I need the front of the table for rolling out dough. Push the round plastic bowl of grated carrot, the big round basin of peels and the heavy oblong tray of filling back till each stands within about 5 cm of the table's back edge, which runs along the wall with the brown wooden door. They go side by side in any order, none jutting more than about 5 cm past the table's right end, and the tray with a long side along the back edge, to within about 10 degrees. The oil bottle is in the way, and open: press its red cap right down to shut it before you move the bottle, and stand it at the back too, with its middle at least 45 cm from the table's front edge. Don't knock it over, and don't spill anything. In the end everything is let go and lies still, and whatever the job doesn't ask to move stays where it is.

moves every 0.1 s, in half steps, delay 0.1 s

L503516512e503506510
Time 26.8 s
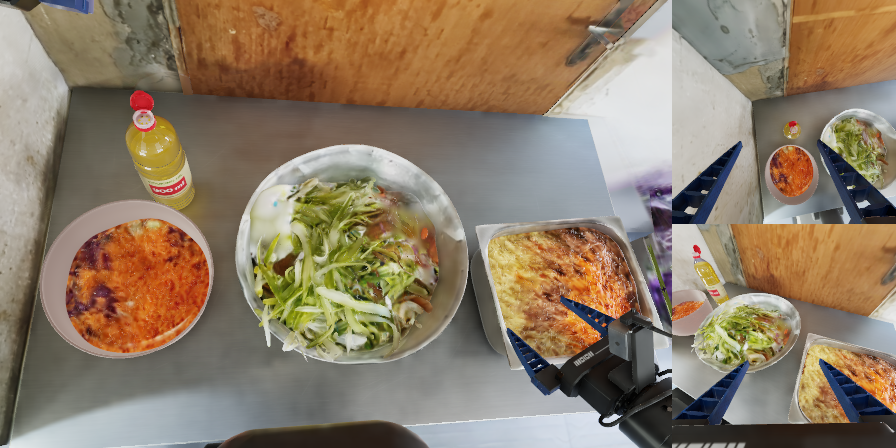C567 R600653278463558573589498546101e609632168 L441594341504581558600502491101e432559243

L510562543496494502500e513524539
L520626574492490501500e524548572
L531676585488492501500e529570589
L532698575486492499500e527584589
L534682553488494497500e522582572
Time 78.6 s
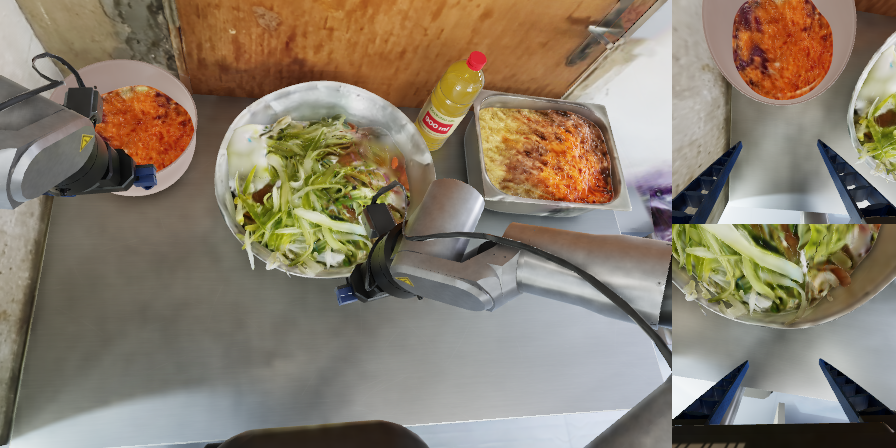C567 R546682291499600503596500529101e588572259 L439673325495597523598500518101e428572255

done
